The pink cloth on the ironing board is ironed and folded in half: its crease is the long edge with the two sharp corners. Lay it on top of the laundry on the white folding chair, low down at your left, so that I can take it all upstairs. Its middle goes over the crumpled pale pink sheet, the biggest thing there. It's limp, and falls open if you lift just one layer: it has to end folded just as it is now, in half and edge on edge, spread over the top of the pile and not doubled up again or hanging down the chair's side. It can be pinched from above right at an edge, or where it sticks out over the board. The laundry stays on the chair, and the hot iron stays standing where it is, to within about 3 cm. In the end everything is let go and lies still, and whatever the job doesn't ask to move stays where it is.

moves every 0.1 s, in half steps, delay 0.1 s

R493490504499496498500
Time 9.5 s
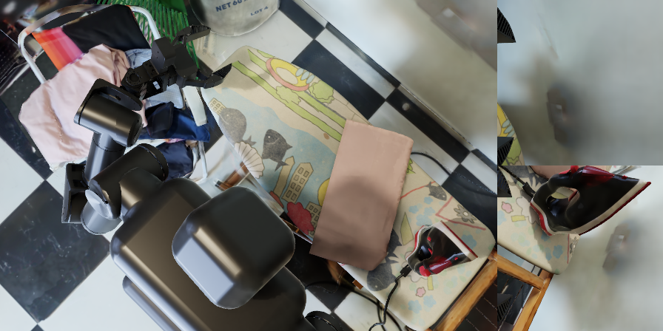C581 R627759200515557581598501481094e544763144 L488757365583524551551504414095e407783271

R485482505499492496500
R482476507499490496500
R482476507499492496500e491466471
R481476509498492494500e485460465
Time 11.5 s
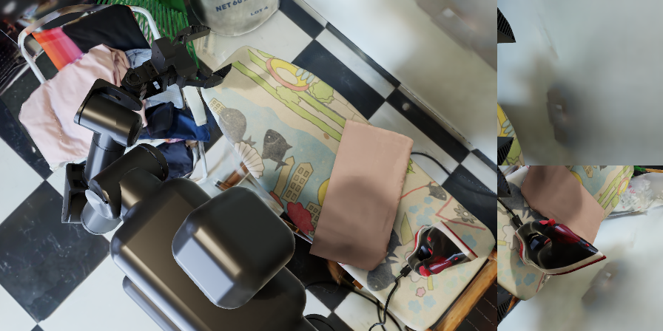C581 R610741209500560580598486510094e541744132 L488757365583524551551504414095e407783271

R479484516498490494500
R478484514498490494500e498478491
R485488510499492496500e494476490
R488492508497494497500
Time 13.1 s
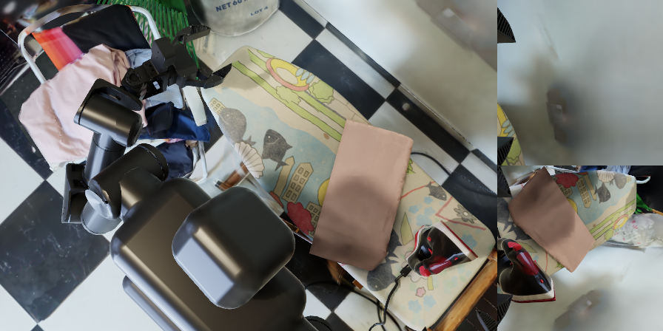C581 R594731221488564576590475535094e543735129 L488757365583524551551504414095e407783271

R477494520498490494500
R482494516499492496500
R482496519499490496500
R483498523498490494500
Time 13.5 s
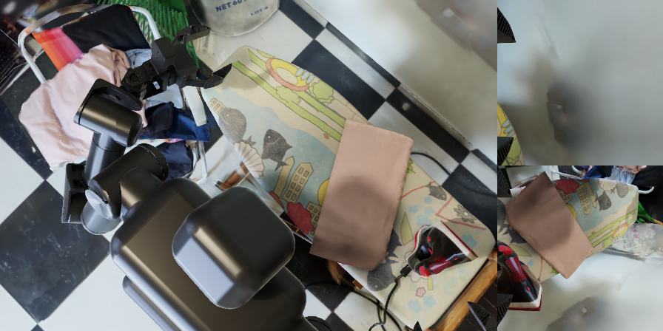C581 R590730224485565574587473541094e544733129 L488757365583524551551504414095e407783271

R483500526499488493500e510484499
R483500526499488493500e510484499
R481504524498490494500
R480502525498490494500
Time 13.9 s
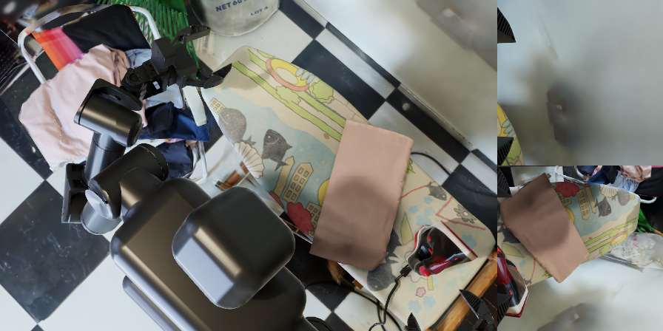C581 R587730229483567573582469548094e547731129 L488757365583524551551504414095e407783271

R484502519497492497500
R489502520497492497500
R490502525499490496500
R490504528499488496500
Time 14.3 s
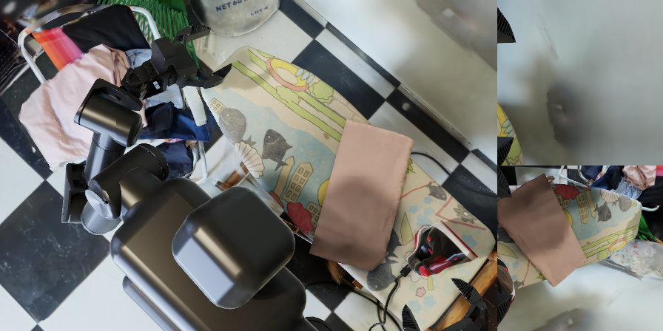C581 R584731233480568570578468553094e550730130 L488757365583524551551504414095e407783271

R490506528499490496500
R490506528498490494500
R488504529498490494500
R490504528499490496500
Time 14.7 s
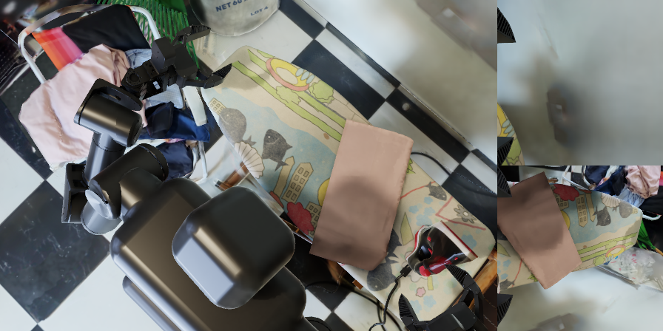C581 R582731239478570568573465559094e555728132 L488757365583524551551504414095e407783271

R490506528497490497500
R492506528496490495500
R492506528498490494500
R492506528499490496500
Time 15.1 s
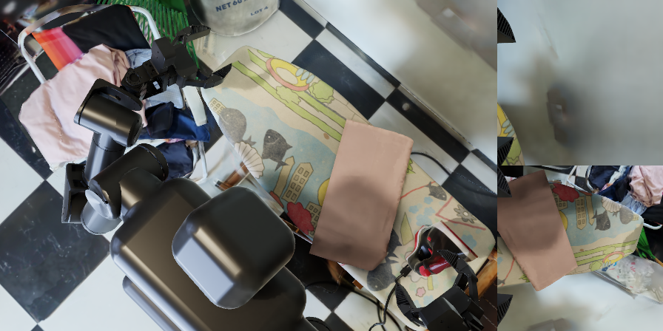C581 R581732243476571566568464564094e561725134 L488757365583524551551504414095e407783271

R492506528499490496500
R495506528499490496500
R494506529497490497500
R497504518499494498500
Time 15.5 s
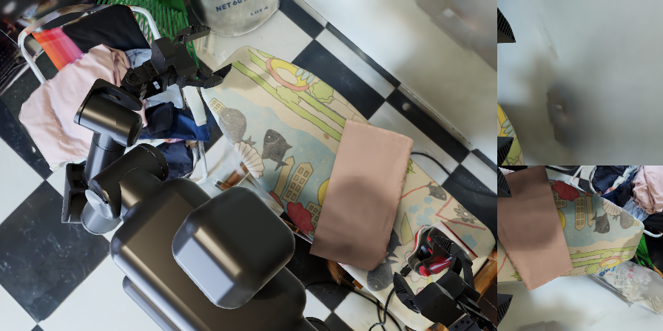C581 R579733250473573563561462569094e567722137 L488757365583524551551504414095e407783271

R497506518499494496500
R497508524499492496500
R492510528497490497500
R494510527499490496500
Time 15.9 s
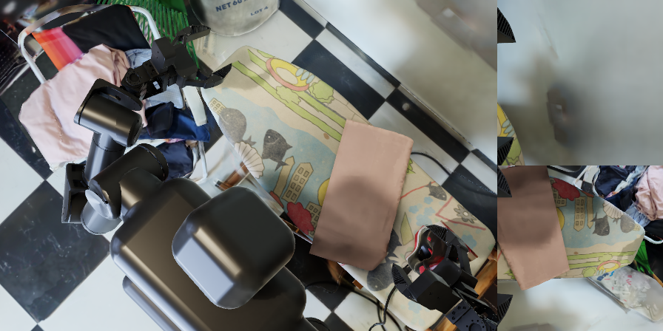C581 R578734254472574561557461573094e571720140 L488757365583524551551504414095e407783271

R495510528498490494500
R495510528498490494500
R495508525497492497500
R496512522497492497500
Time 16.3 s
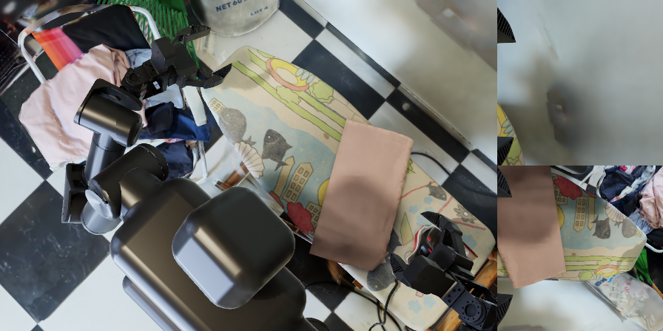C581 R577736260471576558550460577094e577717144 L488757365583524551551504414095e407783271

R498516523499492496500
R498518525499490496500
R498518525497490497500
R498518525497490497500
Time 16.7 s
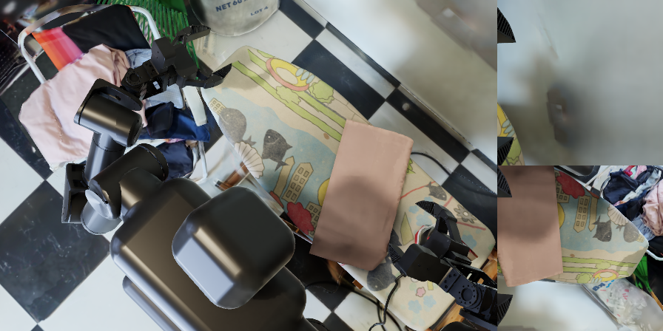C581 R576738264470577556544460580094e580715148 L488757365583524551551504414095e407783271

R498516525499492496500
R497516524499492496500
R497514518497492497500
R499514517499494498500
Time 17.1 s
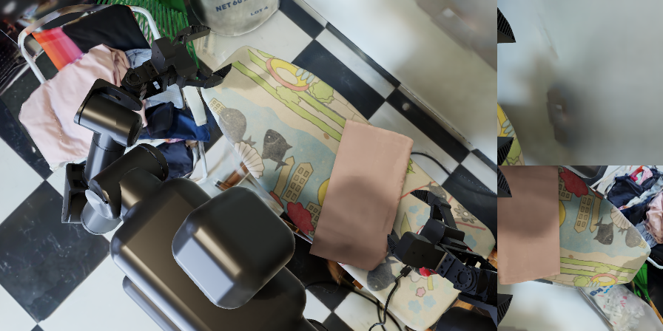C581 R576741269468579553537459583094e585712153 L488757365583524551551504414095e407783271

R500514516499494498500
R500514516499494498500
R502514514499496498500
R501512513500496497500
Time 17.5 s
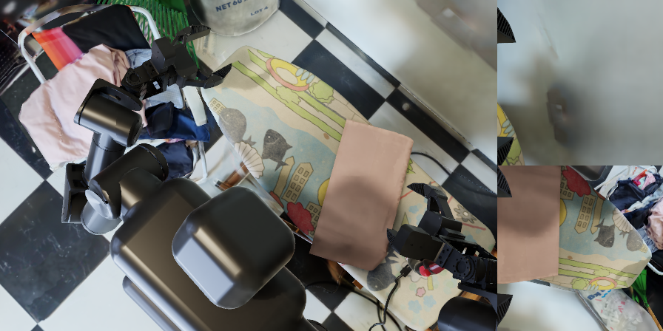C581 R576744272467580551533459585094e587711157 L488757365583524551551504414095e407783271

R499512511
R499510511499496498500
R499510508
R499508508499496498500
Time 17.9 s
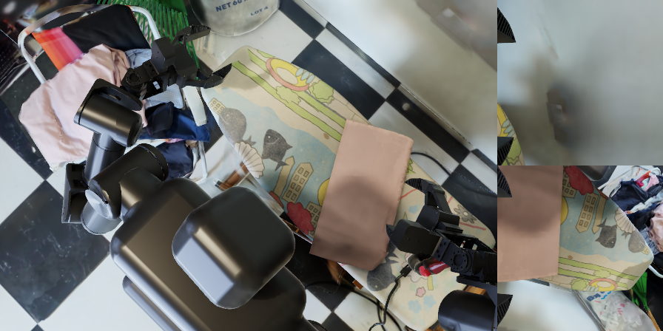C581 R576746275468580550530459586094e589711159 L488757365583524551551504414095e407783271

R501508507
R501508507
R501506507499498498500
R500506506
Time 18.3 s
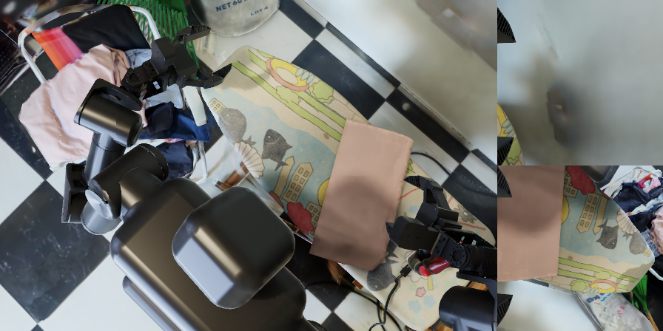C581 R576747276467581549528459587094e590710161 L488757365583524551551504414095e407783271

R500506506
R500506506500498500500
R500506506
R500506506499498498500
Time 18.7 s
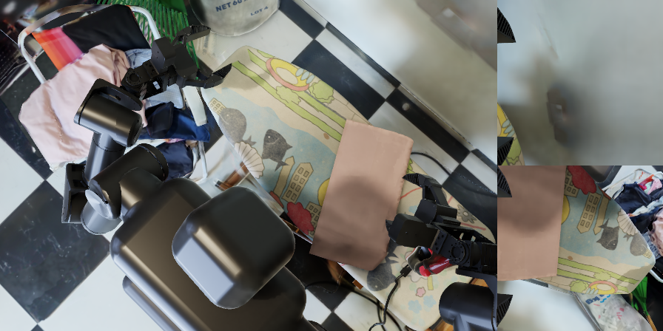C581 R576748277467581548527459587094e591710162 L488757365583524551551504414095e407783271

R500506506
R500506506499496498500
R501508504
R500508506
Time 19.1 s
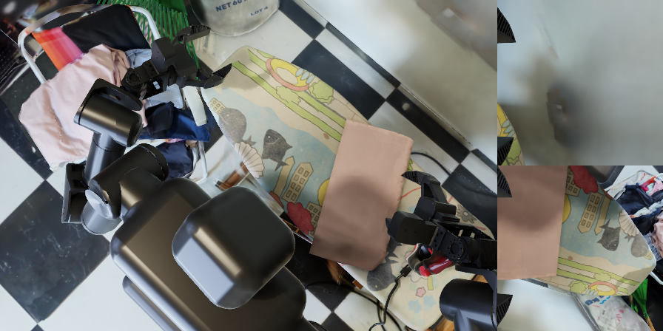C581 R576749278467582547525459588094e592710163 L488757365583524551551504414095e407783271

R501506504
hold
hold
hold
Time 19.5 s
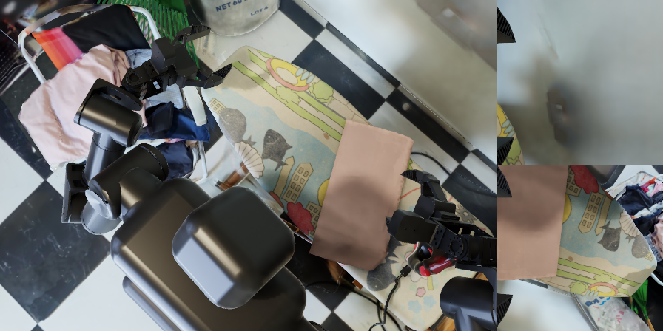C581 R576749279467582547525460588094e592710164 L488757365583524551551504414095e407783271

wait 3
R498500504502496499500e502498506
R496500520505490493500e509494516
R493502538508482488500e515486532
R486504551511474482500e521480548
R482510558512468477500e521472561
